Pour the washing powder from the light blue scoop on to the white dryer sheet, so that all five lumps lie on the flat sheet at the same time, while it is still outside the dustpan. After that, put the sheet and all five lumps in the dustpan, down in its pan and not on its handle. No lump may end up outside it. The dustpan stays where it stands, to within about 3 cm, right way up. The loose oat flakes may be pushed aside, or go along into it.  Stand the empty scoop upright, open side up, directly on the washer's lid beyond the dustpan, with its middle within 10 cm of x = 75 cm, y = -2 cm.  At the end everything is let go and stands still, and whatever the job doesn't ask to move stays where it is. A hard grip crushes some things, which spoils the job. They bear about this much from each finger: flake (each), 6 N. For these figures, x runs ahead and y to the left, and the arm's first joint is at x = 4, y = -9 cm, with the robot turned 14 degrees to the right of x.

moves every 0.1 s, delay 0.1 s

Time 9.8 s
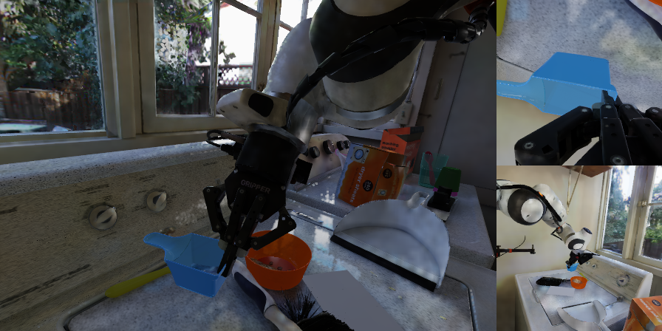C515 R494554317469585458593518468002e625460316

R503499499497501498498
R500498499
R499497499
R497497498
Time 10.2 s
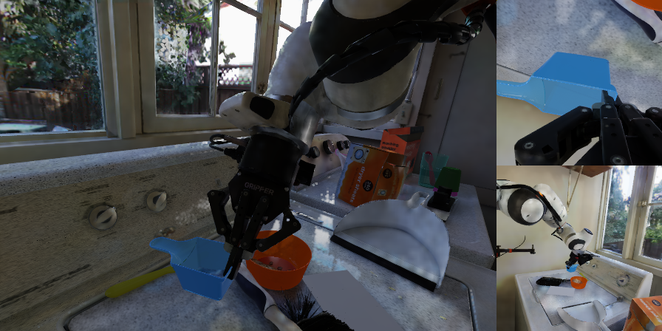C515 R496555317471585456593515466002e625460317

R497498499
R497499500
R498500500
R498500501
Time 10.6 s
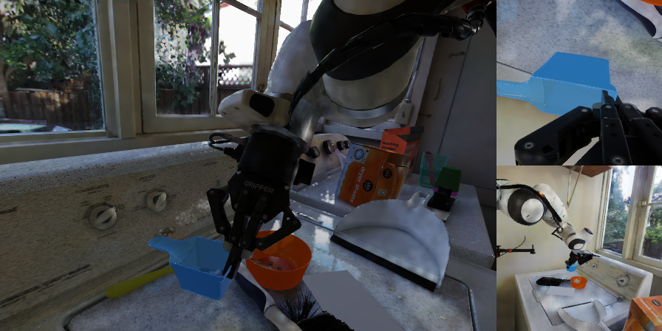C515 R496554317471585456593515466002e625460317

hold
hold
R499502500
R499502500
R499502500
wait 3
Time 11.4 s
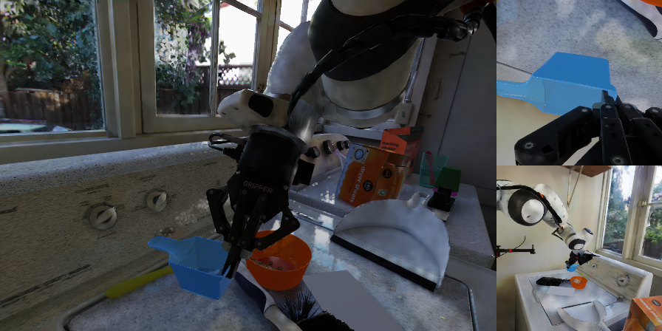C515 R496554317471585456593515466002e625460317

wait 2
R513496504504497498498
R526493508508494496498
R540489512512491494498
R551486516516489492498
R554486516517489492498
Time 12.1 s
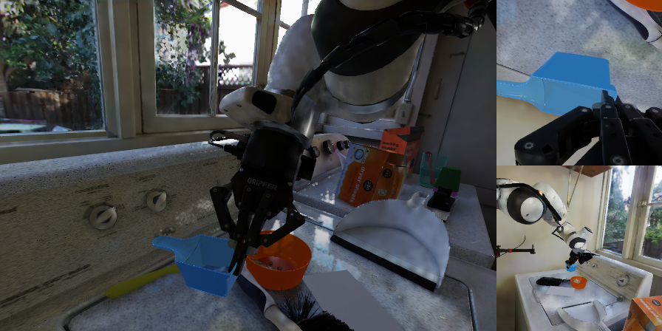C515 R500552318476588459595513472002e627457316

R559486516519488492498
R562487516521487492498
R557490514519488493498
R558491514520488493498
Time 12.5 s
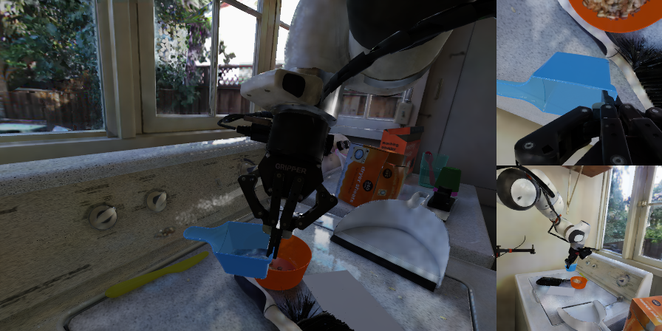C515 R512548322485594470598510484002e632449312

R560492515522486494498
R551494513518489495498
R552495514520488495498
R552497517522486496498
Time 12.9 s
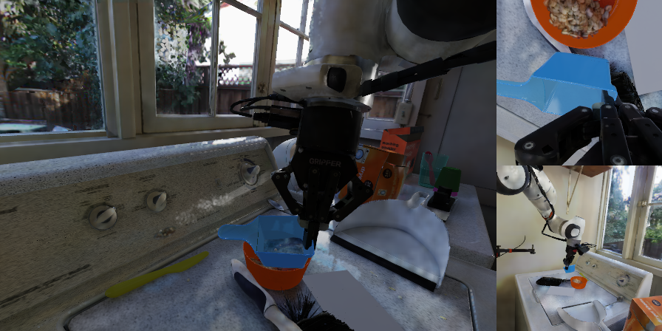C515 R524547325493598484600506495002e638441308

R553500520525484497498
R552502520526483498498
R550504520526483499498
R547506520526483500498
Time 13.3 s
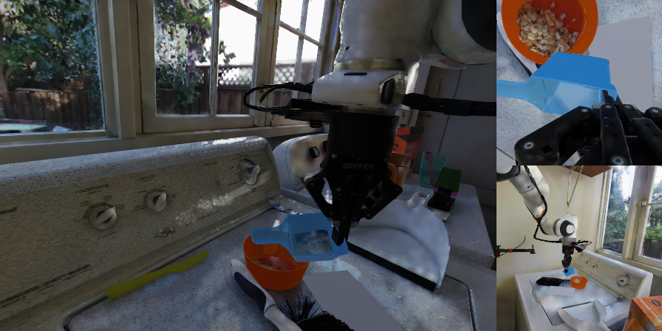C515 R536548330499600505599500511002e644436303

R543509519526484501498
R540510517526484503498
R536512514525484504498
R533513511524484505498
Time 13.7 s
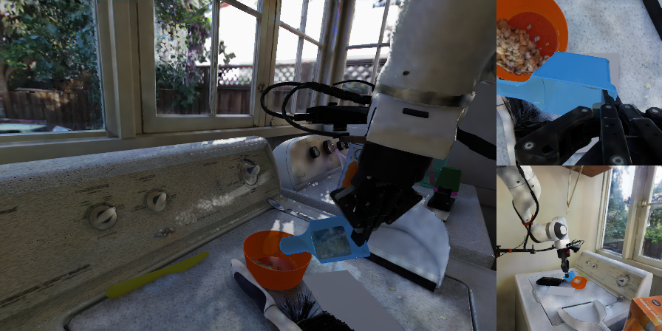C515 R545552337498595530596494526002e648432299

R529514508523484505498
R525515505522484506498
R519516501522484507498
R515516498521483508498
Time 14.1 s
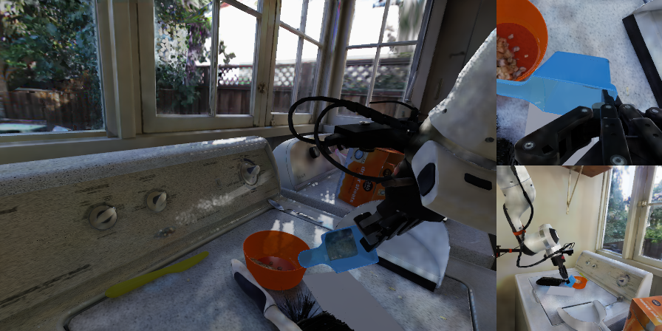C515 R551558342489585552592488538002e650431297

R511517493520485509498
R508518489518487508498
R506515488513491506498
R506511488514495506498
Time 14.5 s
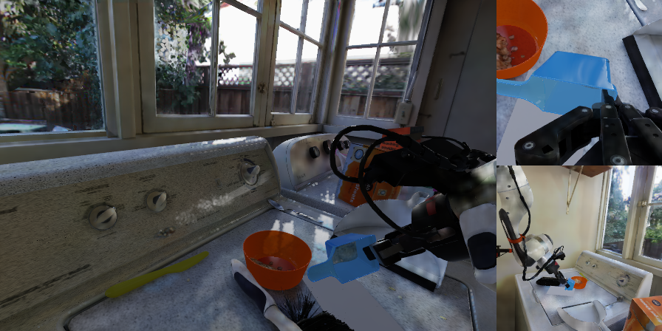C515 R553562342476571566587486547002e648431295

R506507489516497506498
R506504489516498507498
R507504487516498506498
R507503487515498506498
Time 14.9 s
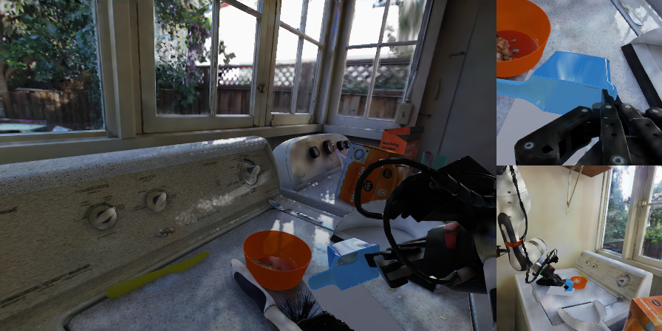C515 R553563341472557577588483545002e644433293

R507502488514497506498
R507502489514497506498
R507503490514497506498
R507503490514497505498
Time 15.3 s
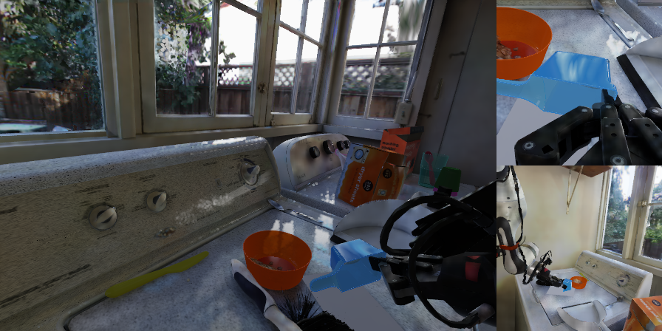C515 R553562339470543585589481542002e640435291

R507504489514497505498
R506504490510497504498
R505505492506497503498
R504504495502497501498
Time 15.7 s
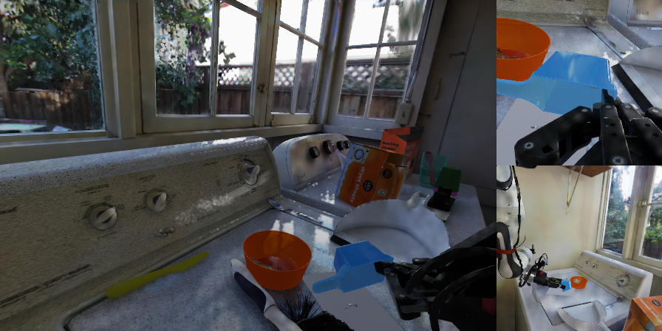C515 R554563337468532589590479539002e636438289

R503502497501497501498
R503501497500497501498
R502501497500497501498
R504502497
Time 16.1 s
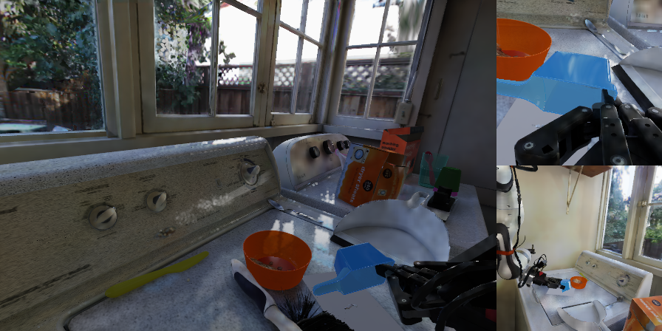C515 R554563337467531589589480540002e635439288

R505502498
R504501498
R502500499
hold
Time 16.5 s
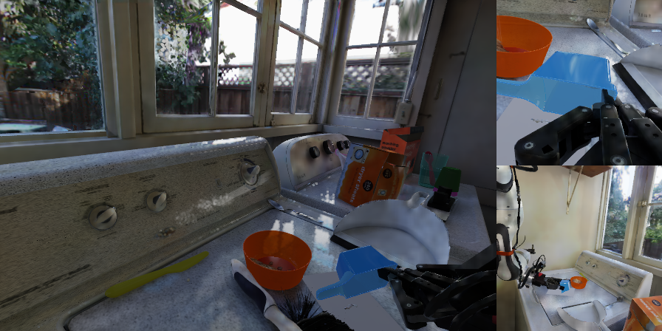C515 R555564336466531589589480541002e635439288

R500498500
R500498500
R500498500
hold
hold
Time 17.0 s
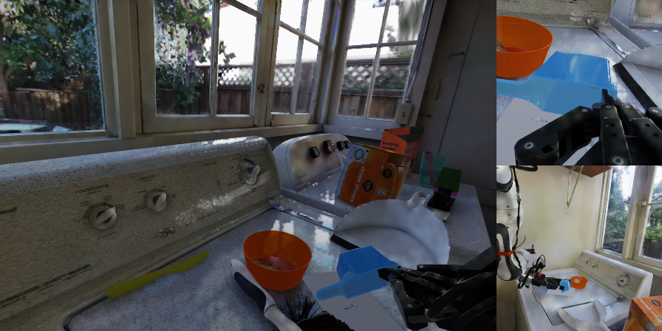C515 R555563336466530589589480541002e635439288

hold
hold
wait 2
R500492501494502500498
R500483502489504501498
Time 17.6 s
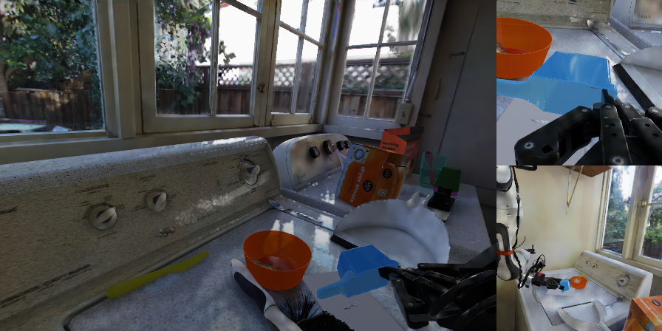C515 R555563336465531589589480542002e637437288

R500477506483507503498
R501474510478509503498
R502476514476510503498
R501479516475511502498
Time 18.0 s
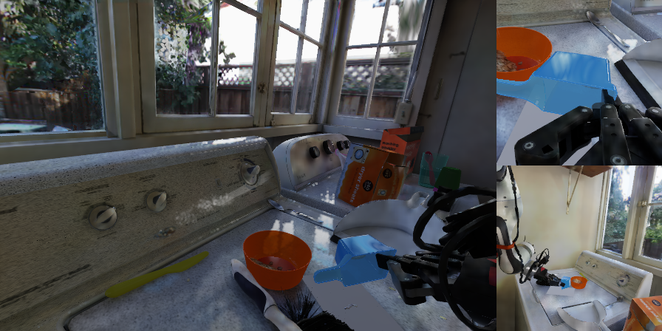C515 R554557337469545584592492538002e644433289

R500484518474511502498
R497489518474510502498
R494492520474510503498
R492495522474510503498
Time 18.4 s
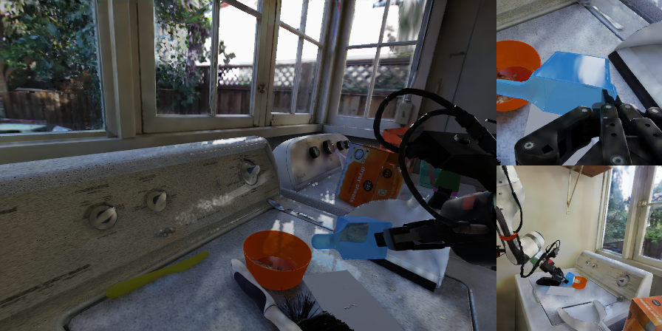C515 R555552342476565572596505528002e653428292

R491497524475510503498
R489499524475509504498
R489501525475509504498
R488502525475508504498
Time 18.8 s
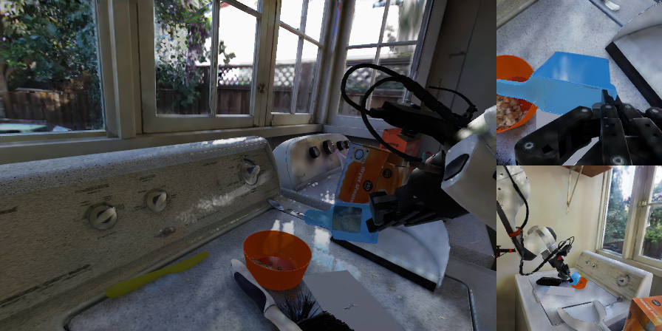C515 R554551349479580556598515515002e656428295

R488504526475508504498
R486506526474508504498
R485509525474508504498
R483512524474508504498
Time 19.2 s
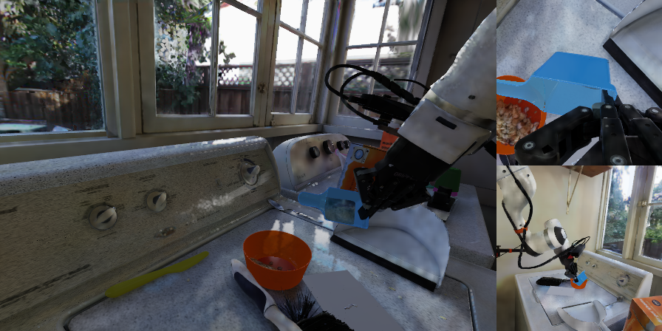C515 R553549356480591536598522499002e657428299

R482514523474507505498
R482515522474507505498
R484516520474507504498
R485517518473507504498
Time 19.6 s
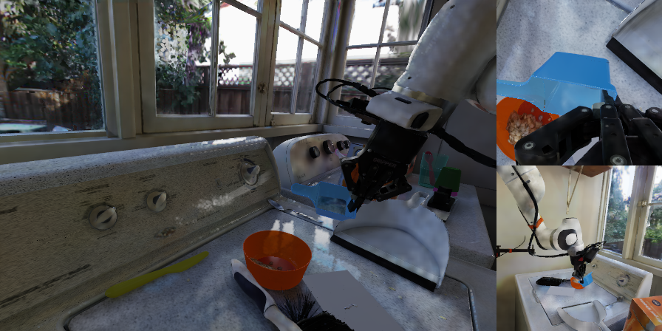C515 R551551362477596519596526486002e656430304

R484517515472507504498
R483516513471507505498
R483516511470507505498
R482516510470507506498
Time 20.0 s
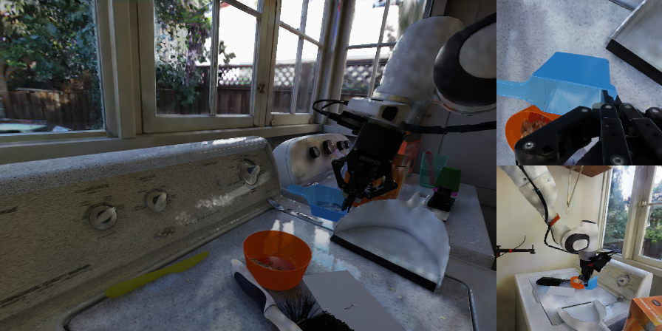C515 R551554369474596496592524468002e654435314

R482516508470507506498
R481516507470507507498
R481519506473506507498
R481520505476505508498
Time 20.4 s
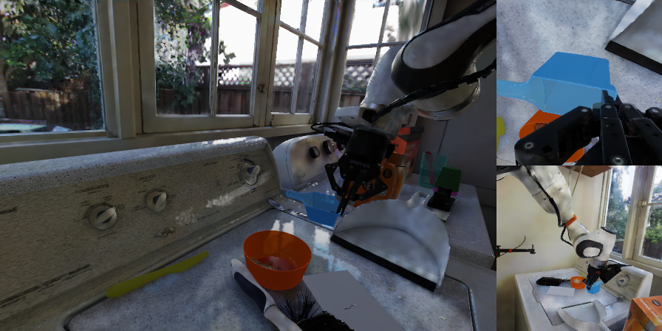C515 R550559372469592476587517453002e652441323

R483516503482502507498
R484515500487500506498
R485511498491498505498
R485509496493498505498
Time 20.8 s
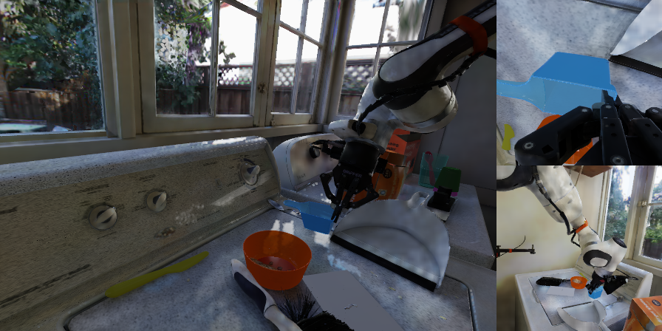C515 R549565374465588468584514448002e651446330

R487508496494498504498
R488507497494498504498
R489508498495498504498
R489509498495498504498
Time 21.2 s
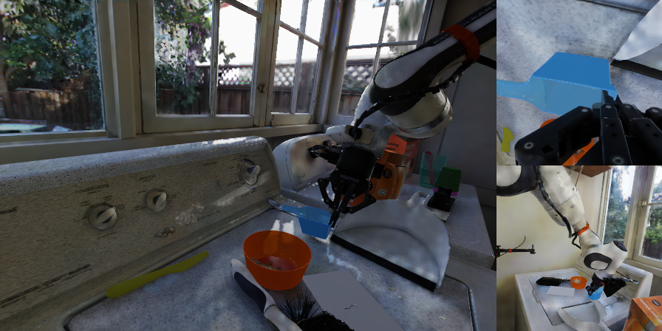C515 R548567373465588466584513448002e651448331

R490509498495498504498
R490506499496498504498
R489504499496498504498
R490502499496498504498
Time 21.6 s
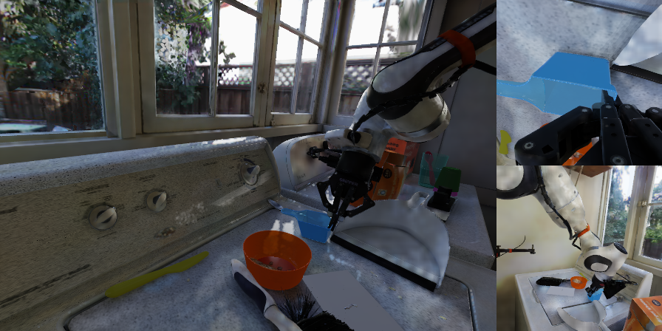C515 R548568373466587466585513448002e650449332

R490503499496498504498
R490502499496498504498
R491502499496499504498
R494502498496499503498
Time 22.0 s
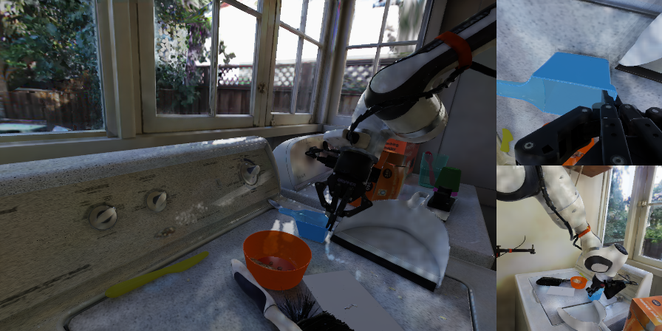C515 R546569373464586464585514449002e650450333

R498501498497499502498
hold
R501500498
R501500498
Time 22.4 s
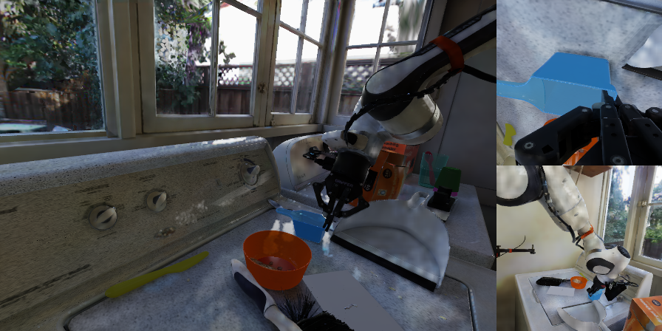C515 R545569374462584462585515449002e650452335

R501500498
R501500498
R502500499
R502500499
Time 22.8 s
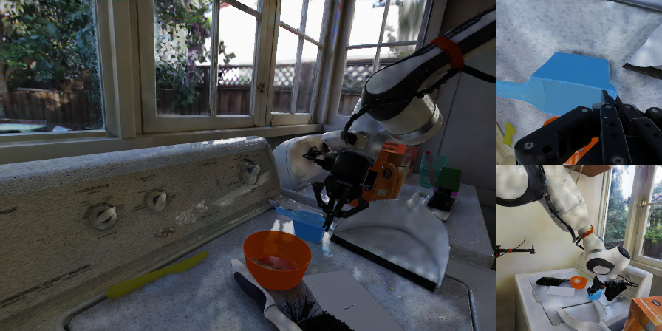C515 R545569373462584461585515449002e650452335

R502500499
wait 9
R501500500501500499526
R501500500501500499526
R501500501501500499524
R500498503501501500515
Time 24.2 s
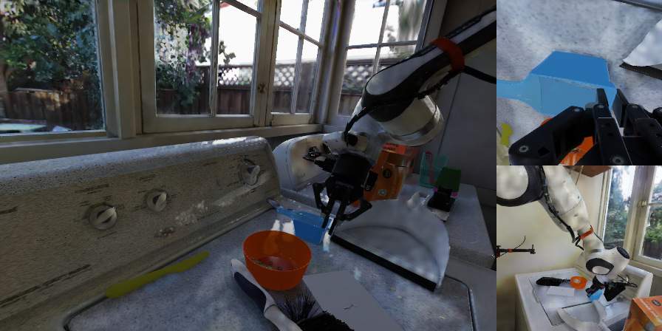C515 R545570372463584461585514450022e650452335

R500497504501501500506
R500497504
R499498502
hold
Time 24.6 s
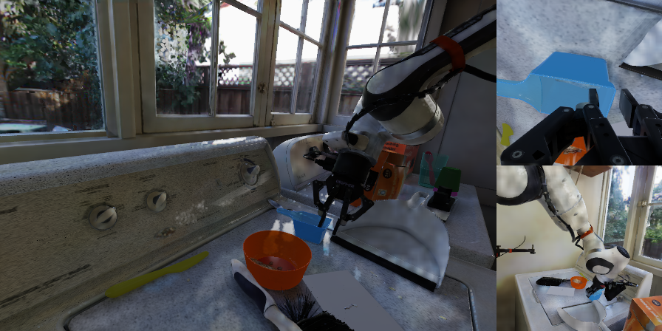C515 R546569373463585462585514449028e650451334

hold
hold
hold
hold
